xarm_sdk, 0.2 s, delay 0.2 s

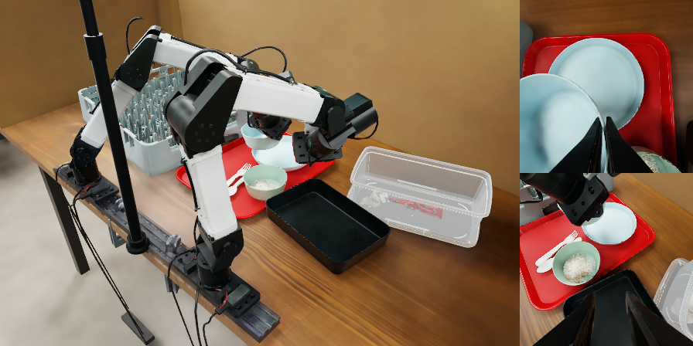R 323 -230 183, 44 59 -67, 80 -60 -2, 32. L 422 -59 118, 55 8 -83, -2 -99 -11, 6. Camera -364 -705 711, 60 55 -58, 67 -74 0
right.set_servo_cartesian([322.7, -230.4, 183.2, -178.7, -47.6, 51.8])
right.set_gripper_position(289)
left.set_servo_cartesian([421.9, -59.2, 117.7, -172.4, -32.9, -5.5])
left.set_gripper_position(54)

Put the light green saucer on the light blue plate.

right.set_servo_cartesian([323.3, -230.8, 184.0, -179.0, -47.5, 52.0])
right.set_gripper_position(283)
left.set_servo_cartesian([478.1, -81.2, 91.9, -171.0, -34.6, -6.9])
left.set_gripper_position(10)
